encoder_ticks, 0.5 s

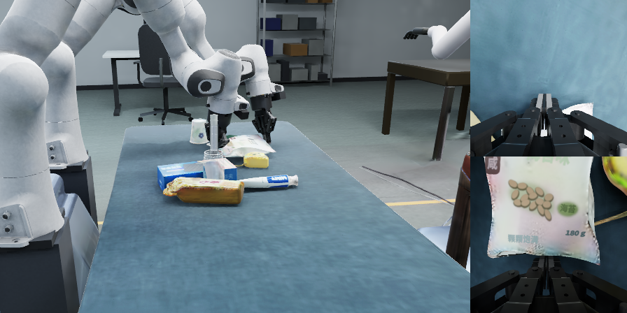R joints 28 33 8 -114 21 147 -49, 480 143 47, -12 25 -96, 35 -90 -28, 1. L joints 14 41 -13 -101 -12 146 -51, 687 247 46, 12 -25 -96, 34 -90 27, 1. Camera 278 -1250 477, 18 93 -30, 98 -19 0
2370,2422,2142,756,2292,3722,1487,1,2211,2515,1901,901,1917,3711,1463,1

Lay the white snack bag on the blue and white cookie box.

2361,2301,2143,666,2302,3708,1509,0,2199,2410,1886,825,1903,3670,1450,0
